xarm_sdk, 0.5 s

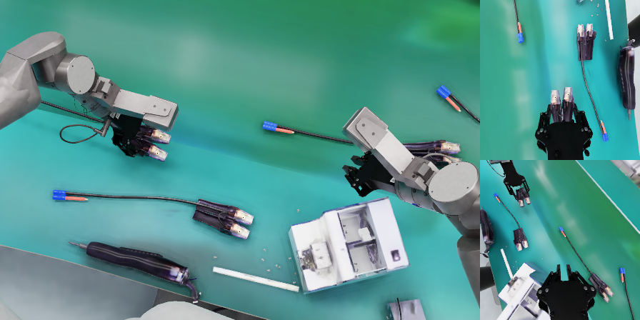R 412 -140 182, 31 48 -82, 88 -46 6, 15. L 402 254 76, -4 -34 -94, -100 9 1, 54. Camera 108 -16 1061, 29 7 -95, 25 -97 0
right.set_servo_cartesian([412.1, -140.2, 181.6, 175.8, -34.4, 64.6])
right.set_gripper_position(178)
left.set_servo_cartesian([402.2, 254.5, 75.8, 179.4, -19.9, -94.7])
left.set_gripper_position(657)

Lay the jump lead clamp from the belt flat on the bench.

right.set_servo_cartesian([377.7, -84.3, 169.9, 177.6, -28.6, 76.1])
right.set_gripper_position(165)
left.set_servo_cartesian([370.5, 288.4, 60.7, 179.6, -20.0, -86.1])
left.set_gripper_position(438)
